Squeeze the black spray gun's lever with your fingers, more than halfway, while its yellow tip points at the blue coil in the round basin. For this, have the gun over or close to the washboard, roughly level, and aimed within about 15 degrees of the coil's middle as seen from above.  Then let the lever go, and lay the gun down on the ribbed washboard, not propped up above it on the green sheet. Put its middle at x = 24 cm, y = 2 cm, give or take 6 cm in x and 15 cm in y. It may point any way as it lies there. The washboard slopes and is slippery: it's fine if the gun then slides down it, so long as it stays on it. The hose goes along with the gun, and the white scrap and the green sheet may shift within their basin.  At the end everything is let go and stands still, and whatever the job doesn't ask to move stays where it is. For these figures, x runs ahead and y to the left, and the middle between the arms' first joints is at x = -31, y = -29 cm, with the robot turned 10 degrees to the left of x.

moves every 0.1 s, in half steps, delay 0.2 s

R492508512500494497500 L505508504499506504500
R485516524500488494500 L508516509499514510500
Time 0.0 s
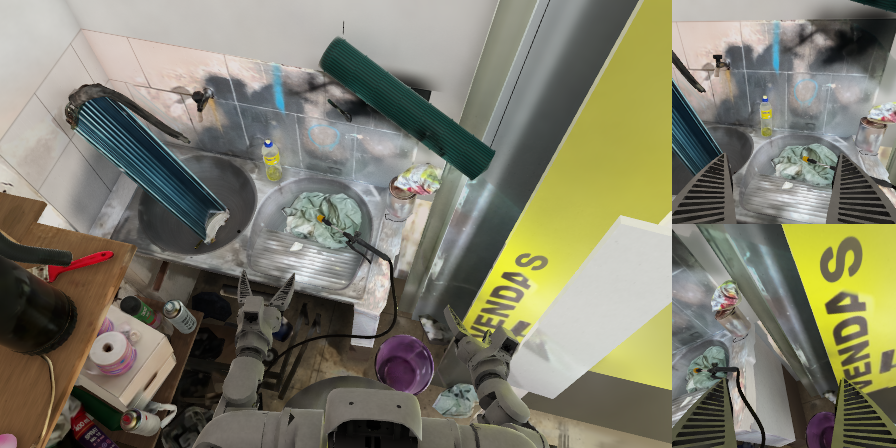C562 R589806346505565576585537463119e549763214 L459792372506537593600499493119e442755209

R467532553499472489489 L517534520497528521500
R454544577498462485489e626556541 L526546531495540530500
R449552588497456482486e644554560 L529552536492546536491
R451552593499454480491 L528552538494548537491
R452550597500454479486 L528554538495550539493
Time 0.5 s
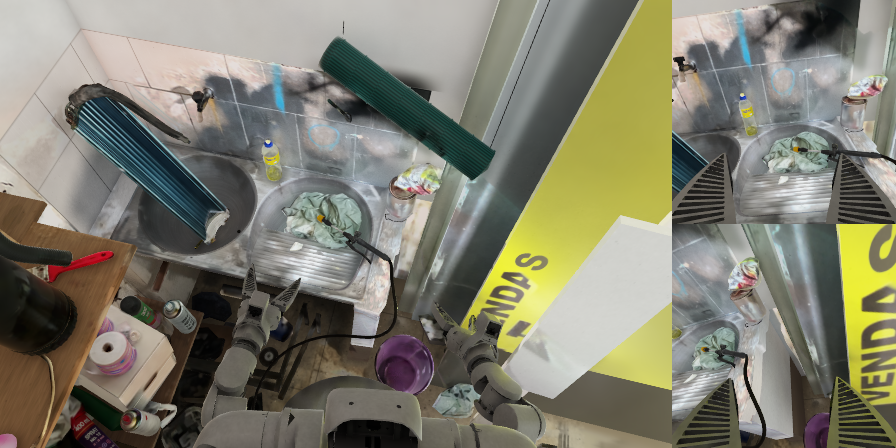C562 R579817358492567573595529484102e568771223 L465801377523543587593517467113e427757220

R454550598500454479491 L527554539495550539500
R458548599500454479487e623506618 L527550542497550537494
R461546602500454479491e615492627 L527548542497550537495
R466544603501456477486 L523548544497550540494
R470542607503456479491 L523546547497550540500
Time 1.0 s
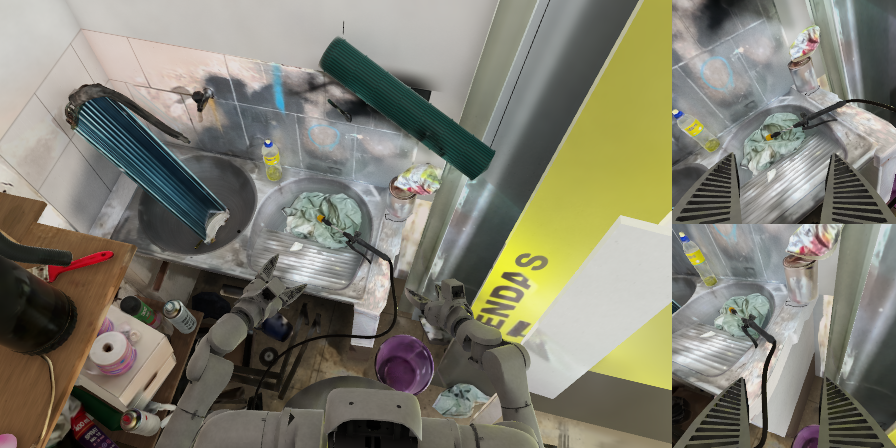C562 R563831377474572565596516521080e593776245 L472815384541557571564537433102e407755245

R469538611503456481487 L517542550498548538494
R475534616504458480491 L513538554500548537495
R472528619504460480487 L514536557500548537494
R468524621506460481491 L513530564501548538500
R469512608505466486490 L516524567502546537494
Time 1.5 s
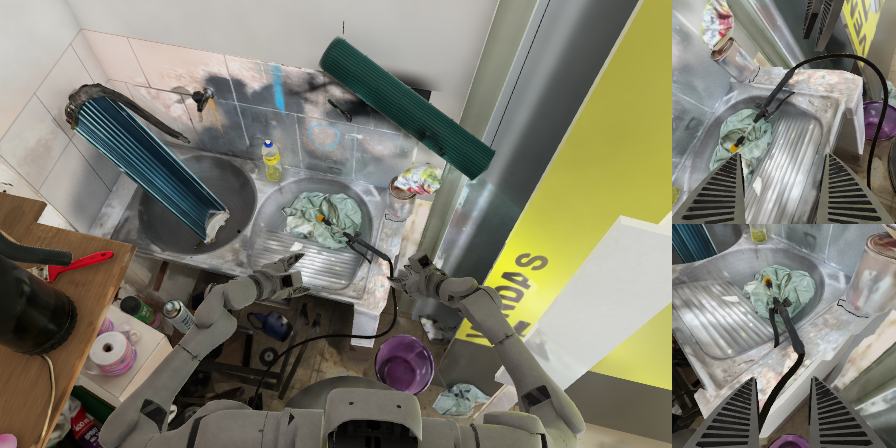C562 R549849397462579548580502560056e606771278 L481832390547576546514545412091e399747279

R471504594504474490495 L519522567502544534500
R476500567505482494500 L522516557502538525500
R480494544505488497500 L522510551501532520500
R490496520501494498500 L515506534501522514500
R495494512 L513500525501512508500
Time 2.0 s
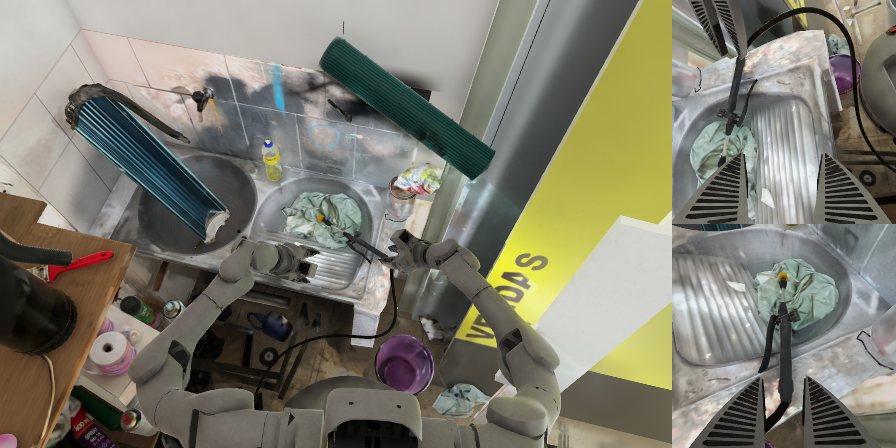C562 R543856415459583539563494578044e598764303 L485844399536589527466539414084e408745306

R498496506 L506500511502506504500
R497498503 L503498505e501488511
R497498503 Le498488509
R499498504 L498494506
L500496503
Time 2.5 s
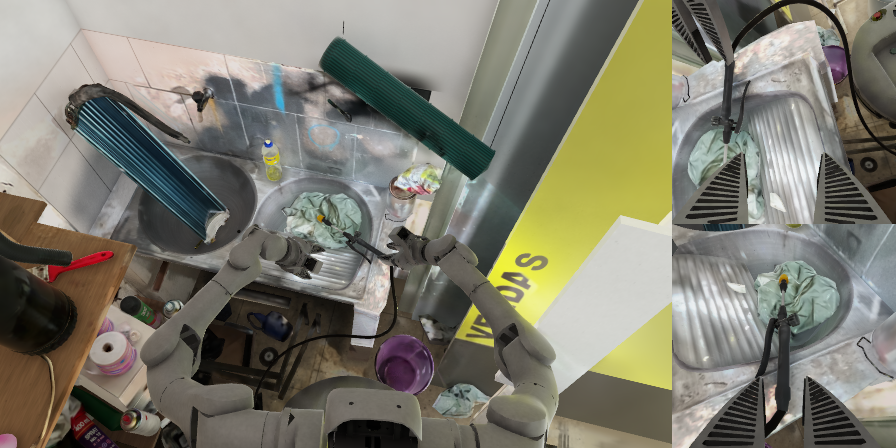C562 R542855417459583539561494579044e596763305 L487845403533591524457537418084e412744313

hold
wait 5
R500506500
R498512499
R498520499
R498528499
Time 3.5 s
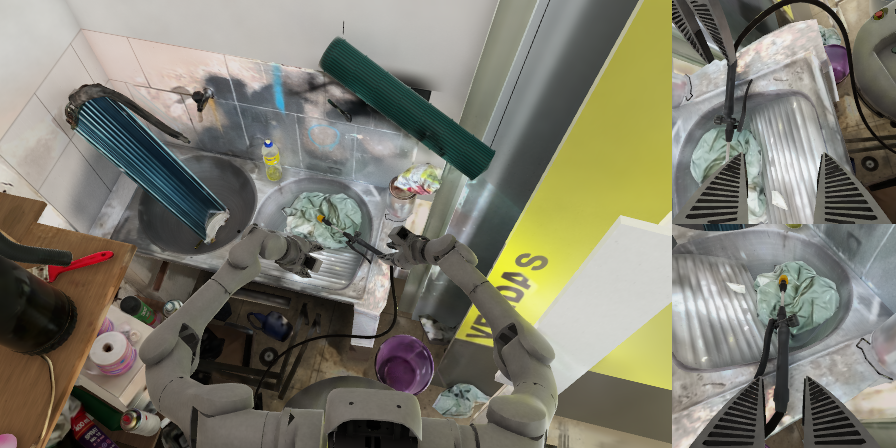C562 R542856417459583539561493579044e596763306 L487845403533591524457538418084e412743314

R498528499
R498526499502500501500
R500522500
R501520496
R498514496
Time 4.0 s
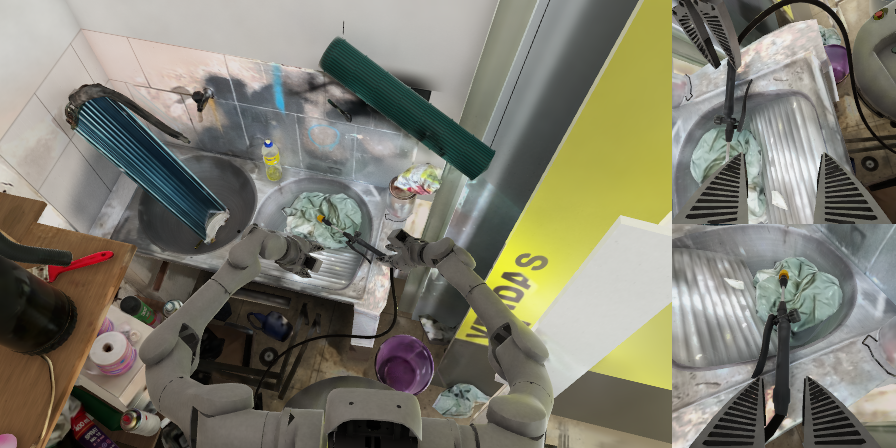C562 R542862418458582539561493579044e593764306 L487845403533591524457538418084e412743314

R500510497
R500508497500500500460
R500506497500500500460
R501504496500500500477
R501504496500500500487
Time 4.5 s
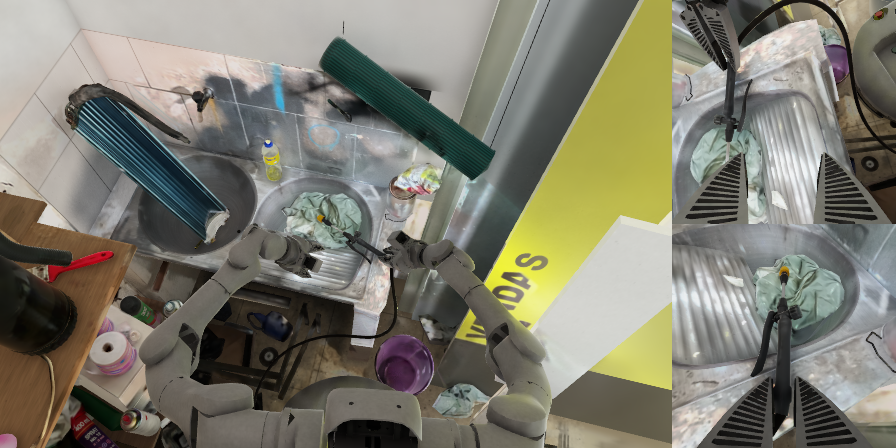C562 R541863418458582540561493579014e592765306 L487845403533591524457538418084e412743314

R501504496500500500487
R503504497498500499487
R504504498
R504504498
R503502497
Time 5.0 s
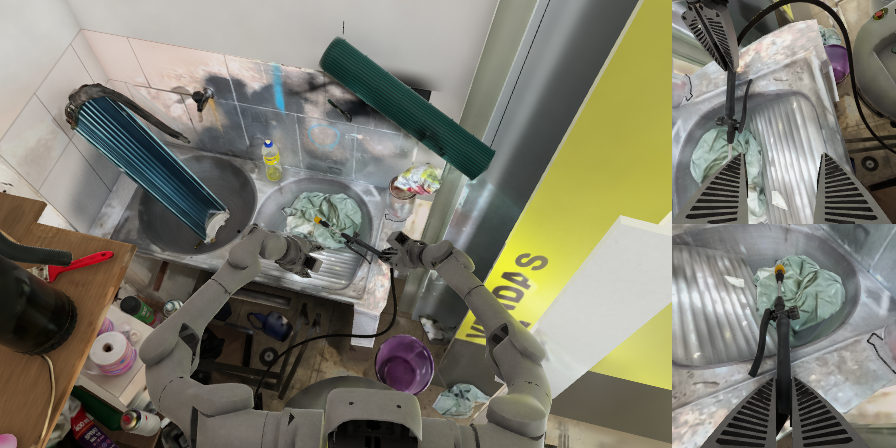C562 R541863418458582539561493579014e592765306 L487845403533591524457538418084e412743314

R503502497
R504504498
R504504498
R504502498
R504502498
R500496497502500501490
R494490495
R482476490503496505490
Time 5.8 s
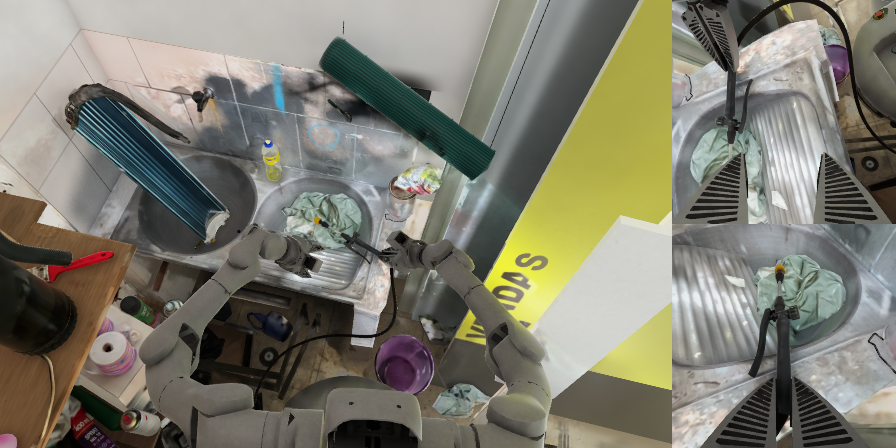C562 R541863417458582539560493579014e592765305 L487845403533591524457538418084e412743314

R471460491505494510490
R455464482506492511490
R443472474506492511490
R427486465506492511490
R418494460508492512490
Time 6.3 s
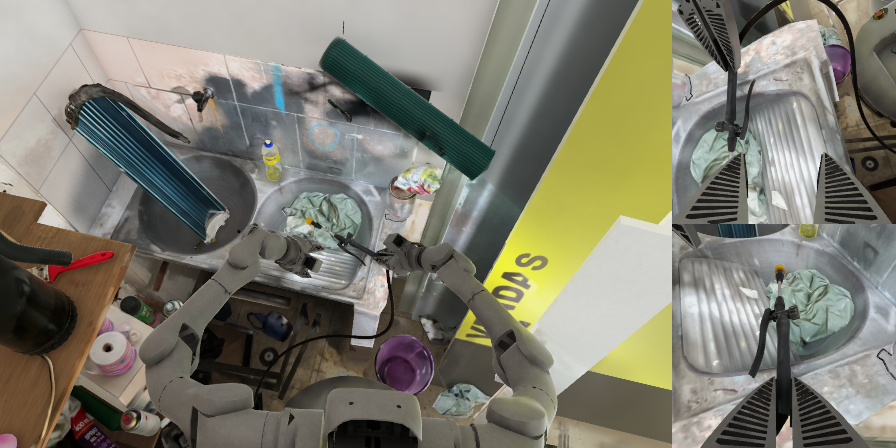C562 R535858413453579540557492582014e596766301 L487845403533591524457538418084e412743314

R412498455507492514490
R411500456507492514490
R421498463506492511490
R433498468505492510490
R453494480505496507490
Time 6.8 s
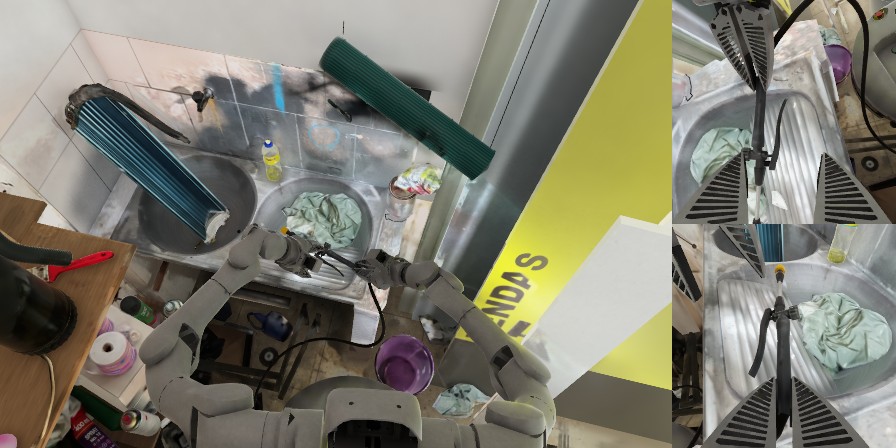C562 R517858403444572541552493585014e595770294 L487845403533591524457538418084e412743314

R470494489503498505490
R481494494
R487492499
R492492501
R493492502
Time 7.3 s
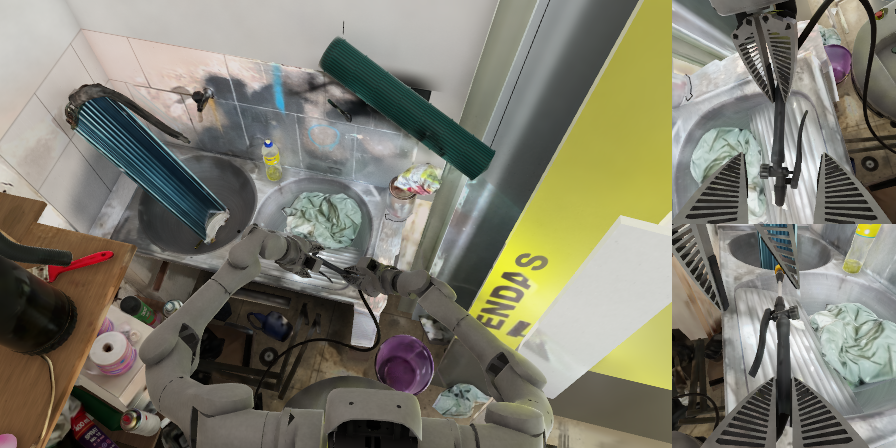C562 R509859399441570540550493586014e593772291 L487845403533591524457538418084e412743314

R493494502
R492492503
R493494502
R496496502
R499496502
hold
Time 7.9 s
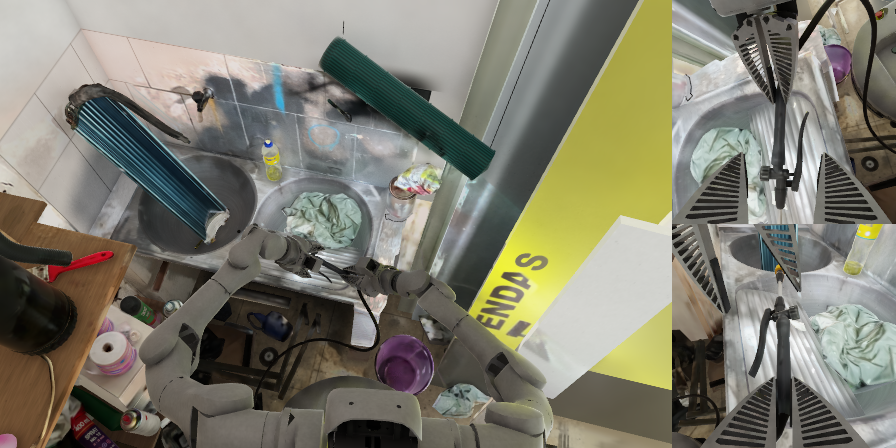C562 R508858399440569540550493586014e593772291 L487845403533591524457538418084e412743314

hold
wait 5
L505512504
L510522506
L519544511500502500494
L527560518500502500494
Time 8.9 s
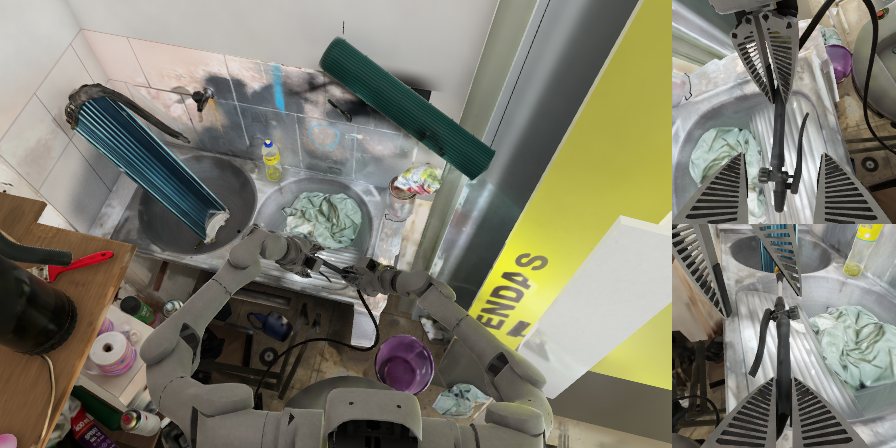C562 R508858399440569540550493586014e593772291 L488847404533591524458537417084e414744315

L528556519
L527546518
L518532513
L512520508
L507508504500502500460
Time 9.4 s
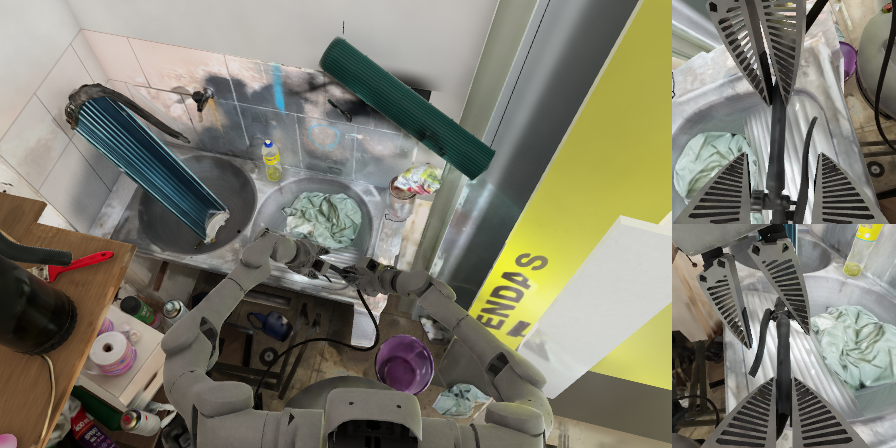C562 R508858399440569541550493586014e593772291 L492859407534591524458537417077e421748319

L504504501500502500460
L502502501500502500479
hold
hold
hold
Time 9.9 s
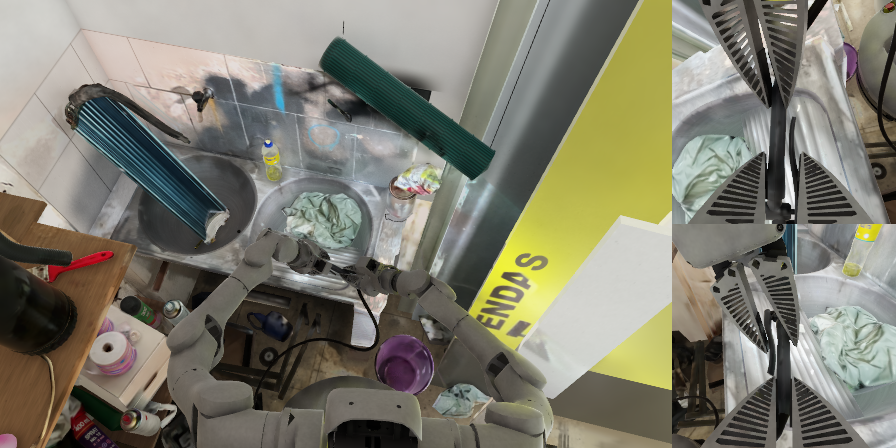C562 R508858400440569541550492586014e593772291 L493861408534591523457537418036e423748321

hold
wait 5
L500498500500500500540
L500498500500500500540
L500500500500500500526
L500500500500500500508
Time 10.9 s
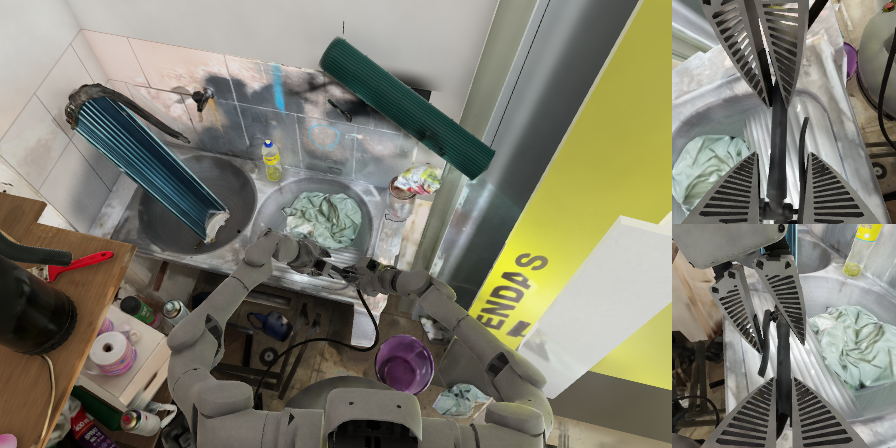C562 R508858400440569541550493586014e593772291 L494861408534591523457537418072e423748321

hold
hold
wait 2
L494484495500500500507
L488470492500500500507
R494506500496498499490 L470442482500498500522
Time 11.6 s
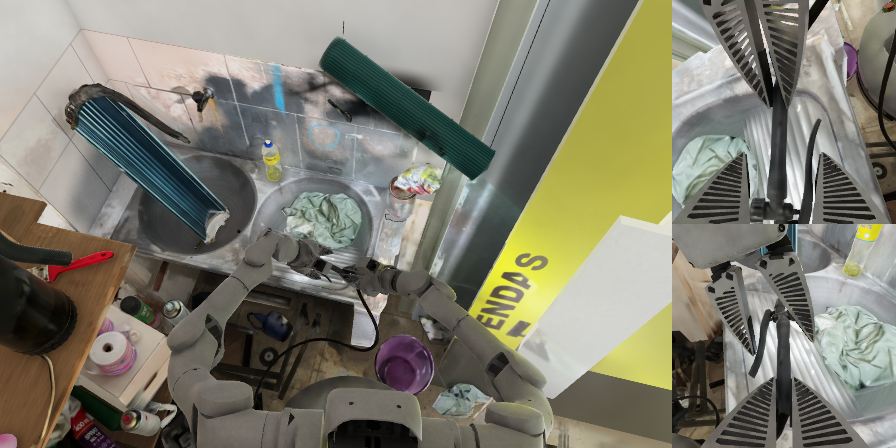C562 R508858400440569541550493586014e592772292 L494859408534591523456538418082e421747320

R489510501490496499490 L463420473500498500519
R479518506477494499490 L461424471499500502522
R471524509469490496490 L466438472497500500514
R470518516473492498490 L476458482497498500511
R473510522477494499490 L483476485499498502506
